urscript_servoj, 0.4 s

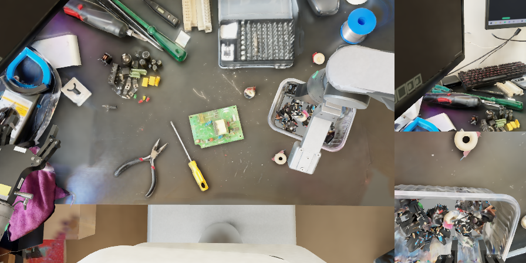R joints 93 50 -125 -115 -20 -2 53, 340 -160 43, 14 8 -99, 30 95 12, 25. L joints 76 26 -29 -126 -35 -17 -19, 261 332 155, 93 -24 -27, -25 -97 -1, 70. Camera 152 -4 855, 15 6 -99, 1 -100 -6
servoj([1.6156, 0.8753, -2.1773, -1.9985, -0.3500, -0.0289, 0.9180]) # right
rq_move(164) # right
servoj([1.3234, 0.4474, -0.5078, -2.1991, -0.6041, -0.2993, -0.3395]) # left
rq_move(0) # left

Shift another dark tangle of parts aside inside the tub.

servoj([1.5681, 0.8618, -2.1700, -1.9655, -0.3730, -0.0289, 0.8987]) # right
rq_move(168) # right
